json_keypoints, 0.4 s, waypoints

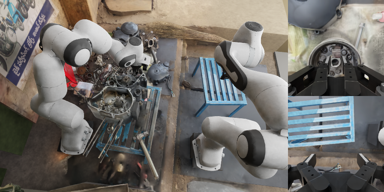R 333 -391 318, 0 1 -100, -100 -1 0, 85. L 417 88 61, 0 0 -100, -99 12 0, 23. Camera -282 -17 1219, 42 3 -91, 11 -99 2
{"right": {"points": [333.6, -392.0, 438.0, 385.6, -390.5, 317.8, 280.6, -391.6, 318.2]}, "left": {"points": [417.4, 88.2, 181.0, 395.8, 90.3, 61.1, 438.5, 85.1, 61.0]}}

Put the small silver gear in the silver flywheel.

{"left": {"points": [419.0, 87.9, 183.6, 393.7, 90.7, 63.6, 444.5, 84.4, 63.6]}}
